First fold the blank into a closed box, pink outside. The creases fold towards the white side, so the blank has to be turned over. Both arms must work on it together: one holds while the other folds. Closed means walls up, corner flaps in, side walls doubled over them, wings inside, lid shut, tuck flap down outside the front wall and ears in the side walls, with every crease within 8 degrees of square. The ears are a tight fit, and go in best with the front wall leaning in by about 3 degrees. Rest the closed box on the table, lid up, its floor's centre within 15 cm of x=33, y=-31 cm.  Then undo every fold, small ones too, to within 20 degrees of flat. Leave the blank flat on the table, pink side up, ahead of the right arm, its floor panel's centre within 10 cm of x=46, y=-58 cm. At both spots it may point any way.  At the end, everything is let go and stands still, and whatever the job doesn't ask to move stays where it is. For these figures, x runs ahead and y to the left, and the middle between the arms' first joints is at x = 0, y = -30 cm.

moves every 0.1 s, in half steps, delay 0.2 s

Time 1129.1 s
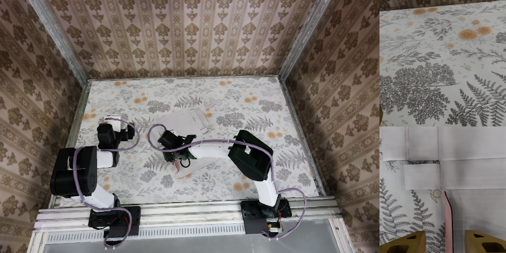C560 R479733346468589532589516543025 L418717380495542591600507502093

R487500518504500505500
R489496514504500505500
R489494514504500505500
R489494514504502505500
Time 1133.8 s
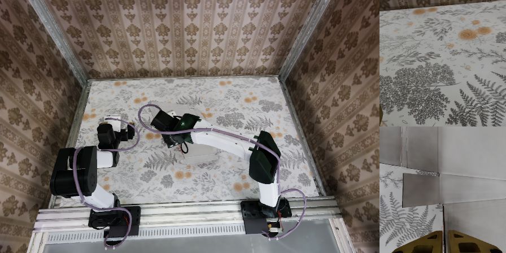C560 R486699351486588544591494542001 L418717380495542591600507502093

R595414487511496468499
R593410490512498471499
R594410491512498471499
R576428490510498477499
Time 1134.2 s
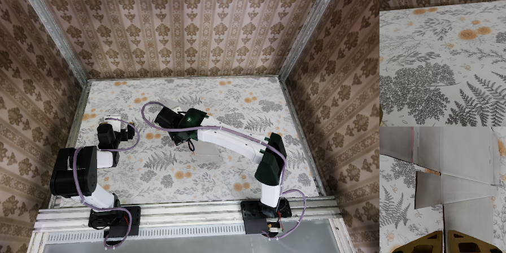C560 R496688350497587549588479542001 L418717380495542591600507502093

R557448491506498485499
R540464493504500488499
R532470494502500491499
R529472495502500494499
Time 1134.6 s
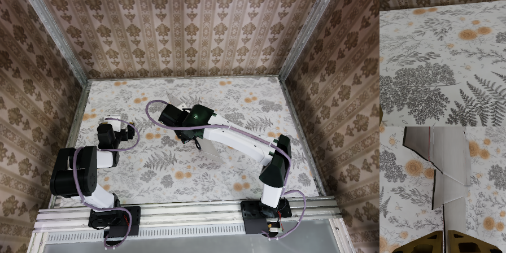C560 R502682350502585552586472542001 L418717380495542591600507502093

R526472495
R521476496
R517478498
R510486500
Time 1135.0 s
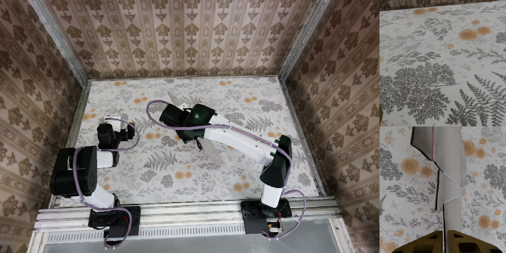C560 R504681349503585552585470543001 L418717380495542591600507502093

R506496499
hold
R497504500
R497504500
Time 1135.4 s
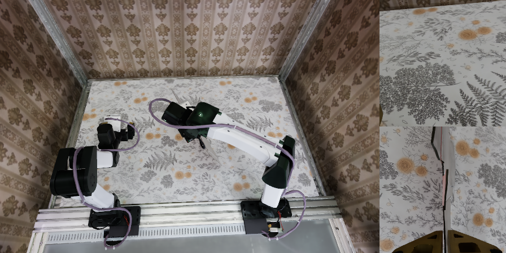C560 R506678349504585553585470542001 L418717380495542591600507502093

R497504500
R497504500
R497504500
R498504499
hold
R498504499
R500504497
R500504497
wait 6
R524484501
R553466503
R575448504
R589436502
R578440499493502512499
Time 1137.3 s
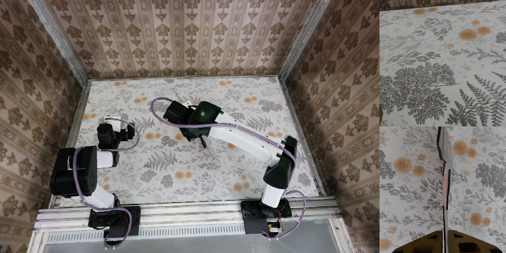C560 R510675350505584553586469541001 L418717380495542591600507502093

R564452498486504522499
R551458499481504531499
R544456498479504537499
R527462501482506544499
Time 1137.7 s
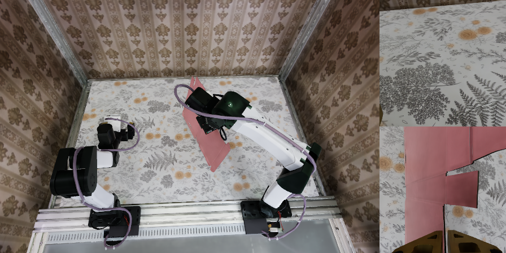C560 R523667351503586552589475537001 L418717380495542591600507502093

R513470502487508548499
R502480504488508549499
R494488508490508550499
R490492517491510551499
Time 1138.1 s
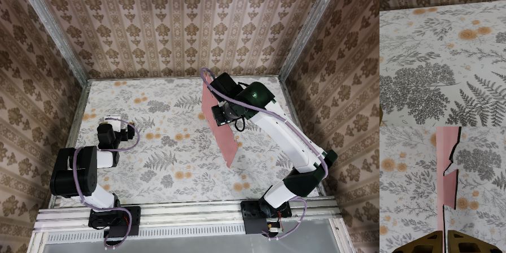C560 R532663352491589544595495530001 L418717380495542591600507502093

R486490522493512552499
R485486524495514556499
R483480525497516558499
R485478526498516559499
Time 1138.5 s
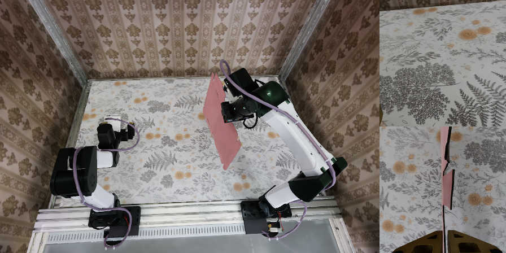C560 R535664353481590540597511522001 L418717380495542591600507502093

R484474528499516557499
R480476523502512554499
R477476518504508548499
R475476513506506545499
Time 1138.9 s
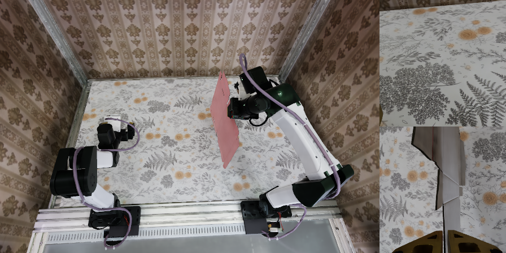C560 R538665356467586539594533508001 L418717380495542591600507502093

R475476513510506543499
R478476516510506543499
R480474517511506541499
R480470520511506541499
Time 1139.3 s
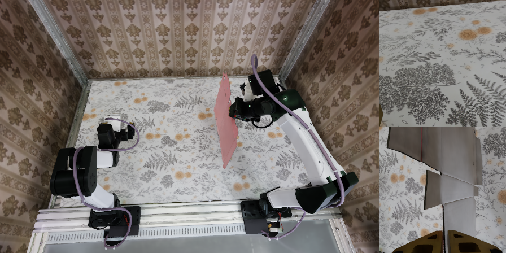C560 R539666355458581540589545502001 L418717380495542591600507502093

R481472518511506541499
R481472518511506541499
R482470517511506541499
R482468517514506541499
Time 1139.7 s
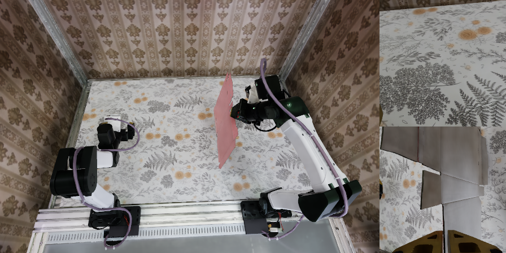C560 R540668356451576543583556496001 L418717380495542591600507502093

R484466518514506541499
R484466518514504541499
R486464519514504541499
R484466518515504539499
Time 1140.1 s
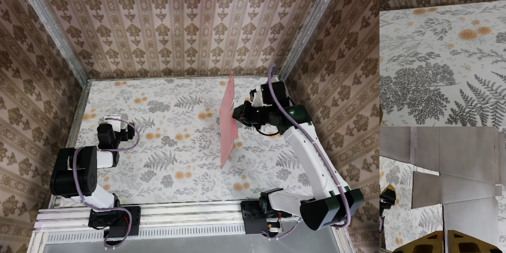C560 R540669356446570546576565491001 L418717380495542591600507502093

R485466516514504538499
R484462515514500531499
R482458517516496525499
R481460516516494519499
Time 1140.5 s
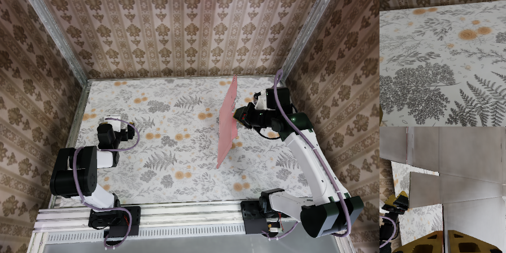C560 R541670356441563550567573487001 L418717380495542591600507502093

R482464511515494516499
R483466510514494515499
R486468509512494514499
R486470509512494511499
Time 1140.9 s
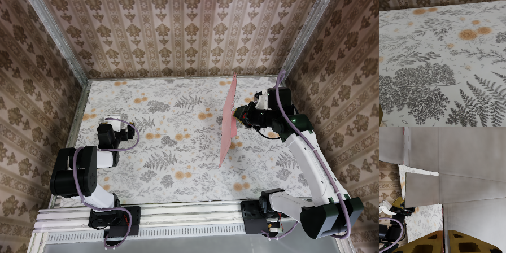C560 R540668357438560552563576488001 L418717380495542591600507502093

R491478508510496507499
R494484505506496505499
R498492503
hold
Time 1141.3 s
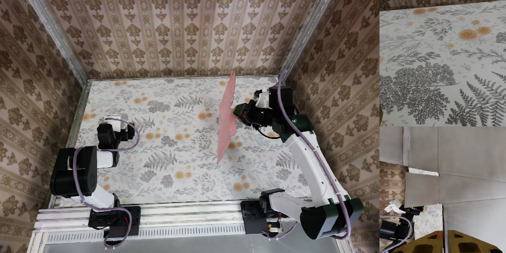C560 R539665358434554553560580492001 L418717380495542591600507502093

hold
hold
hold
hold
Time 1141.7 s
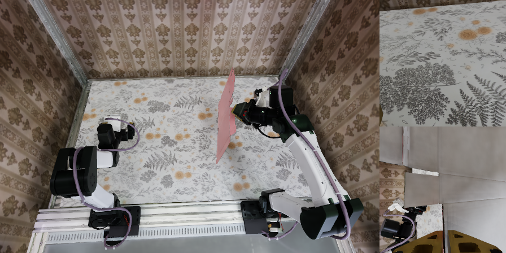C560 R539664358434553553559580493001 L418717380495542591600507502093

hold
hold
hold
R504518501
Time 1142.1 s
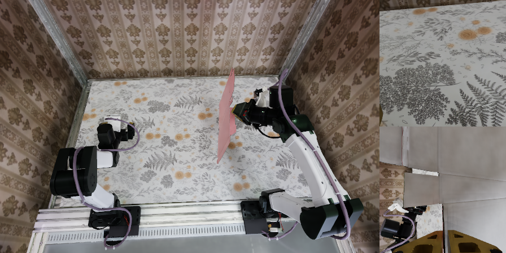C560 R539665358434553553559580493001 L418717380495542591600507502093

R509536502
R528540503
R542532504
R552514507506496499499
R550514503506492499499
R550522497501490498499
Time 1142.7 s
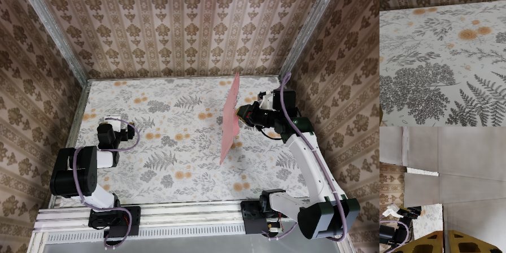C560 R545669360436554555559580490001 L418717380495542591600507502093

R549530495496488499499
R549536495493488500499
R549534495493488500499
R545528494494486501499
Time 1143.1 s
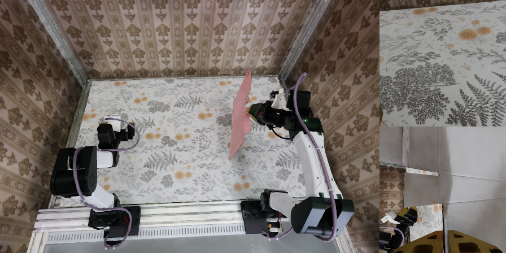C560 R557671363437552558559580491001 L418717380495542591600507502093

R542522494497486500499
R542522497499486502499
R542526494499488502499
R541528496498488503499
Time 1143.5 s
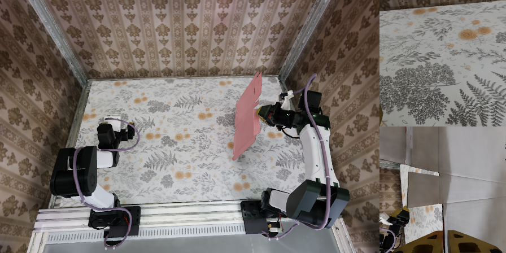C560 R566674364438553557559580491001 L418717380495542591600507502093

R539530495498488503499
R538532496498488503499
R538534496496488505499
R535536497496488505499
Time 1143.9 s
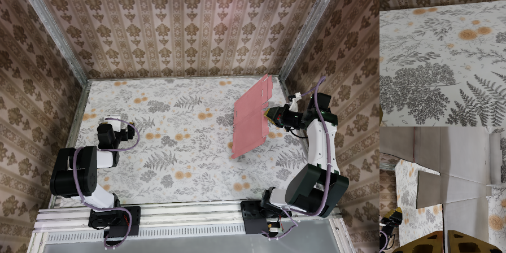C560 R576679365438554557560579491001 L418717380495542591600507502093

R534540495498490506499
R529542495498490506499
R529542495497490508499
R524550495496490509499
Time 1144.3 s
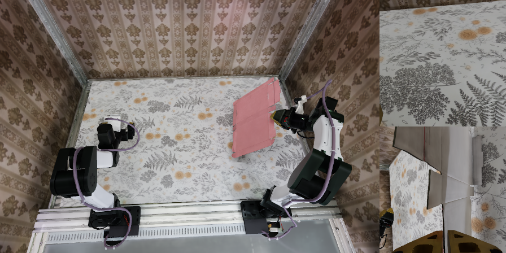C560 R585685366438554556561579492001 L418717380495542591600507502093

R521556496496492509499
R516558495497492508499
R515562494498492509499
R506576492497492510499
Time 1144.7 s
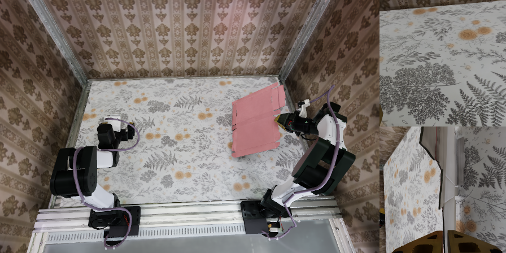C560 R592694367438555555562578492001 L418717380495542591600507502093

R499586492496494512499
R492590491494494511499
R492586491497496510499
R490560493498496509499
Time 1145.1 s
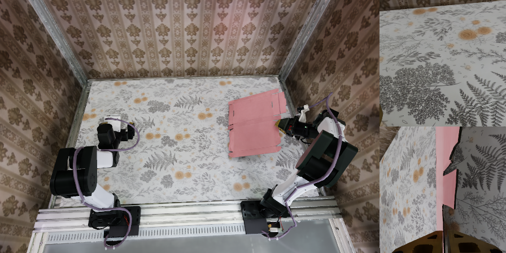C560 R595705367436555554562578493001 L418717380495542591600507502093

R489552492498496509499
R488548493498496509499
R484554491496496509499
R482554487493496512499
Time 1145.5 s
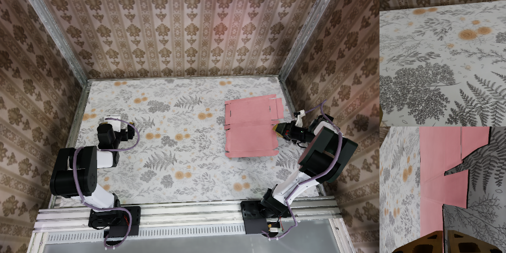C560 R596712368437555555563578495001 L418717380495542591600507502093

R482546487493496512499
R482534487494496511499
R481532486494498511499
R479532484493498512499
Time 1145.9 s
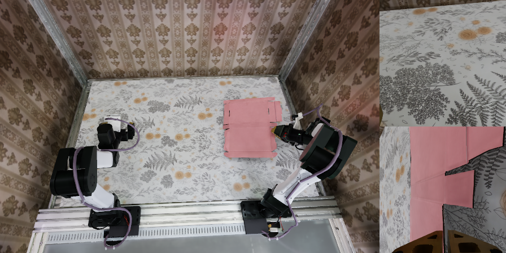C560 R596718368437555555563578495001 L418717380495542591600507502093

R479534484492498514499
R479536484492498514499
R478536483491498516499
R479530482491498516499
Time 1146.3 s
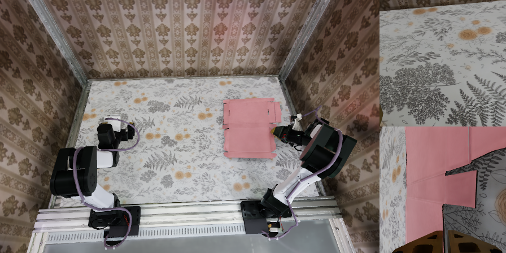C560 R597720368438555556564577496001 L418717380495542591600507502093

R479524482491498516499
R477518480491498516499
R477516480491498516499
R477516480491498516499
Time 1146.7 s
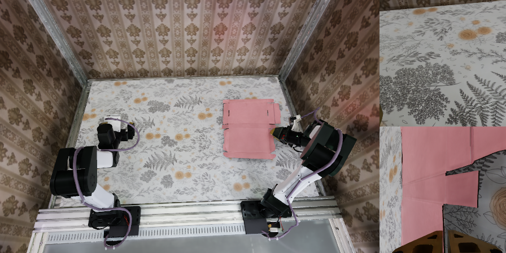C560 R597722368438555556564577496001 L418717380495542591600507502093

R477516480491498516499
R480514483490498513499
R486508489494498508499
R489502492495498506499
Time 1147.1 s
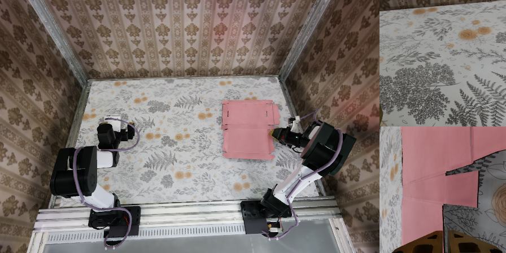C560 R596723368436554555561579495001 L418717380495542591600507502093

R490500493
R492502494
R495502496
hold
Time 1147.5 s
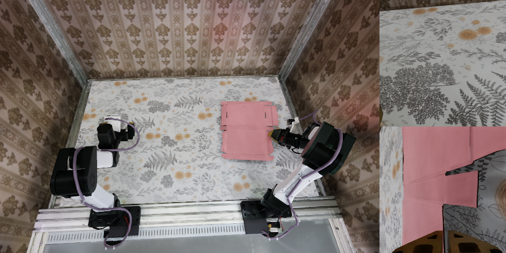C560 R595723367434553554559580494001 L418717380495542591600507502093

hold
hold
hold
hold
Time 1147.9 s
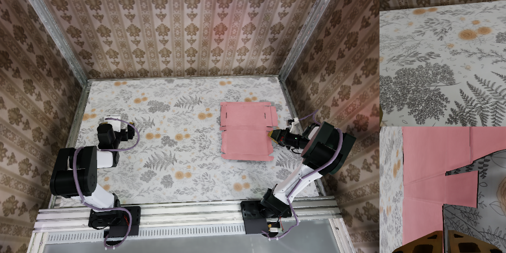C560 R594724366434552553559581494001 L418717380495542591600507502093

R494476501499500494499
R487450500500500490499
R482426501500500487499
R480406503500502483499
R482404504499502482499
R486408505496504482499
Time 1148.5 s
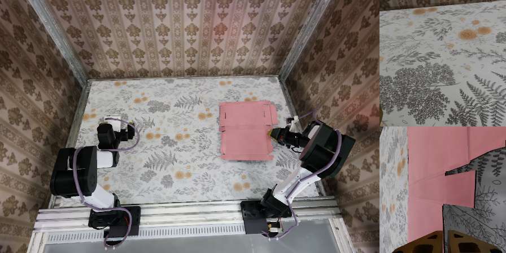C560 R592718366434553553560580495001 L418717380495542591600507502093

R488408509496506479499
R490404507496506479499
R492404507497506470499
R496404505496506462499
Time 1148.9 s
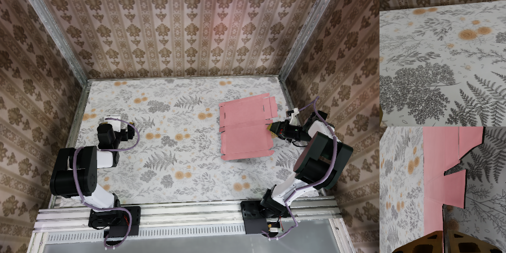C560 R587705366437558551566575495001 L418717380495542591600507502093

R498406503497508455499
R500408503496508452499
R504408501497510450499
R509410502496510449499
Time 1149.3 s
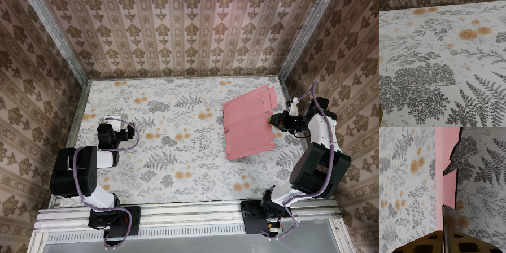C560 R584692367446569549577564496001 L418717380495542591600507502093

R511420498498512453499
R514430498500512460499
R516438495502512464499
R517438498504512465499
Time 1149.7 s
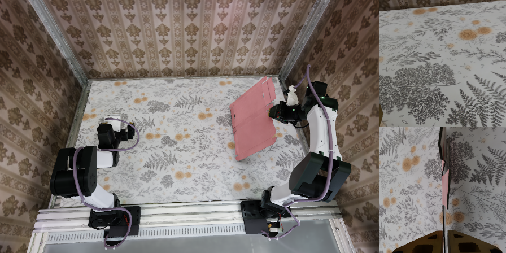C560 R582682367458579545587548496001 L418717380495542591600507502093

R514444501507510458499
R515454504507510450499
R516462505508510443499
R519464504509512439499
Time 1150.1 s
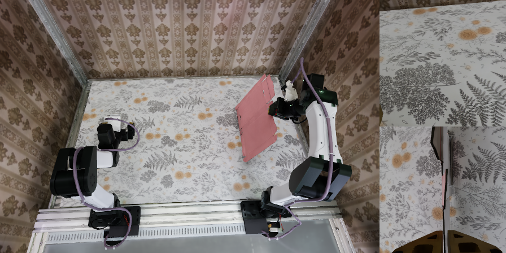C560 R581678367468585543593537496001 L418717380495542591600507502093

R523464502508514436499
R526464502508516436499
R529464502508516436499
R530464503510516437499
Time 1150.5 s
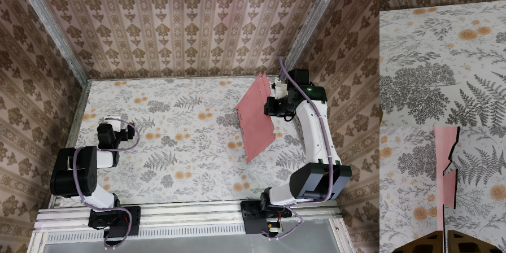C560 R578677367490590542599510501001 L418717380495542591600507502093

R532462504510518437499
R534462505510518437499
R537464508512518451499
R538466509513518467499
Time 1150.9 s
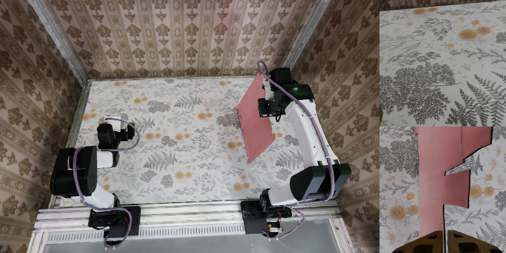C560 R576676366513590541599484503001 L418717380495542591600507502093

R537466508514518478499
R530466510515516484499
R525466514515514486499
R522466514516514489499
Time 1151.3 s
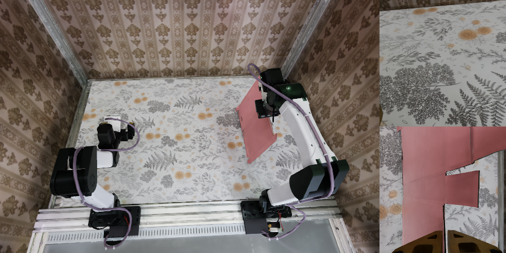C560 R578676366523589539597475502001 L418717380495542591600507502093

R518468516517512490499
R513474512513508492499
R510482510511506496499
R506486509510502497499
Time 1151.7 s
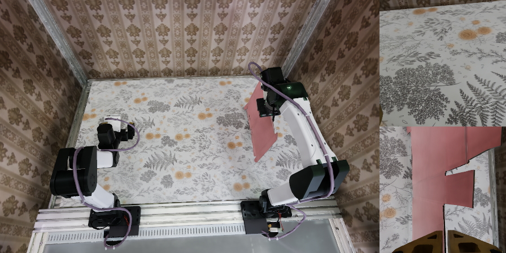C560 R580674366528587540596471497001 L418717380495542591600507502093

R501490508508500499499
R500492507507500500499
R498494503
R497496500
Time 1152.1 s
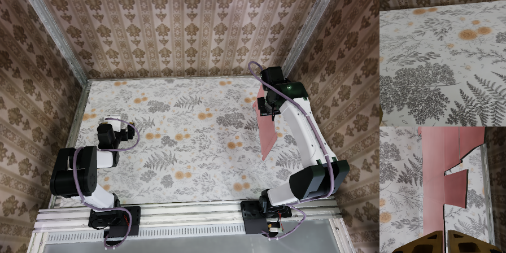C560 R581673367530586542595469495001 L418717380495542591600507502093

hold
hold
R500498497
R500502497
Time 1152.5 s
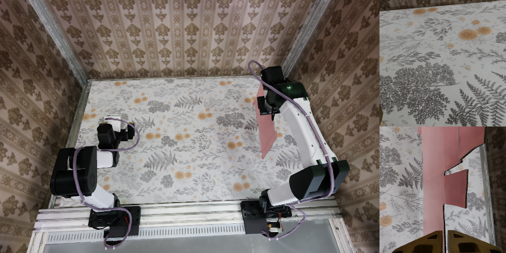C560 R581672368530585544595470494001 L418717380495542591600507502093

R500504497
R500504497
R500504497
R500504497
R500504497
R500504497
R500504497
R498504499
hold
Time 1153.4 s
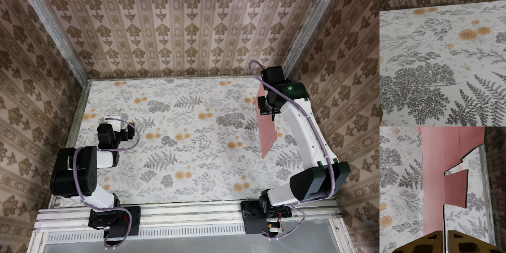C560 R581672368530585544595470494001 L418717380495542591600507502093

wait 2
R477506500497496500499
R456510502497494500499
R442514501497492500499
R440518503498494499499
R445520503497498498499
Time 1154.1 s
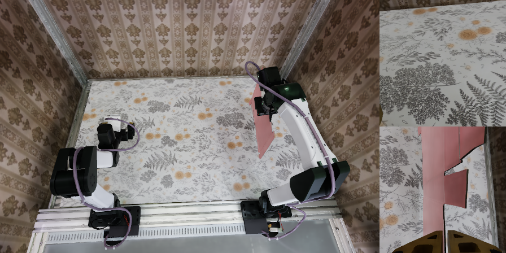C560 R576672368527585546596471497001 L418717380495542591600507502093

R446524505495500496499
R448528506495500494499
R449526504495500494499
R449520501495500494499
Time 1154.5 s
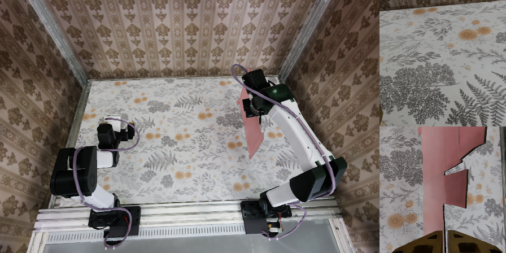C560 R564674367523585548596472504001 L418717380495542591600507502093

R449518501498500493499
R449516501498500493499
R449512501498498493499
R452512501499498494499
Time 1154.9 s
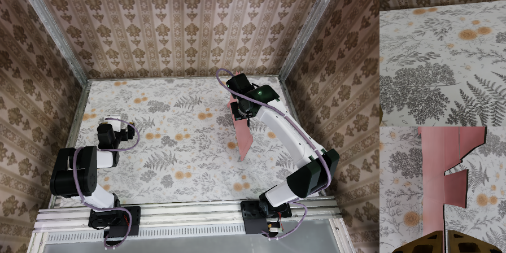C560 R553677366521585548596472508001 L418717380495542591600507502093

R451514498498498496499
R451516495498498496499
R450518497497498498499
R448520496497498498499
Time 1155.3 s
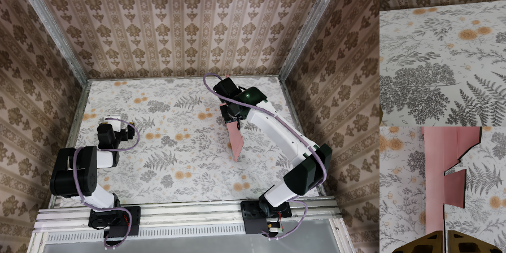C560 R544679365518585549596473512001 L418717380495542591600507502093

R445522496497498498499
R437530490496496502499
R428536486496494505499
R447530490
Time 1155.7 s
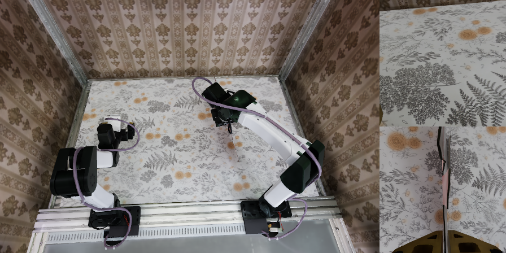C560 R536681363515586549595474515001 L418717380495542591600507502093

R441538488496496505499
R435548486494496505499
R444548488493496502499
R442556484492494504499
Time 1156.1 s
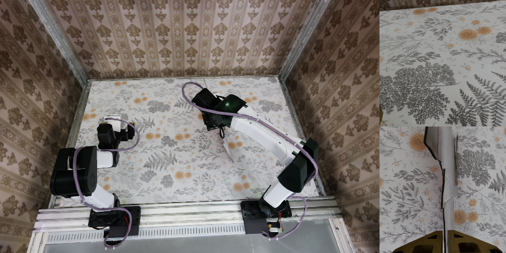C560 R526683360509585551596478519001 L418717380495542591600507502093

R444562481492494507499
R437568475491494508499
R430572470490492510499
R429578469489492512499
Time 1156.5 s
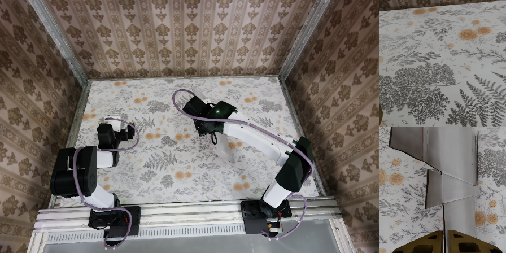C560 R517689356503586551596482524001 L418717380495542591600507502093

R431582468488492513499
R448568479490496510499
R447568477490496513499
R444570475492494514499
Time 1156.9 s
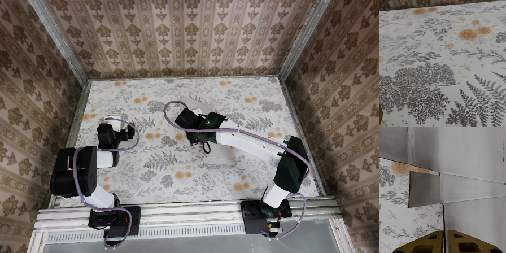C560 R508698350495588548595489529001 L418717380495542591600507502093

R451562478492494511499
R453564479490496510499
R458562483492496511499
R457570480492496511499
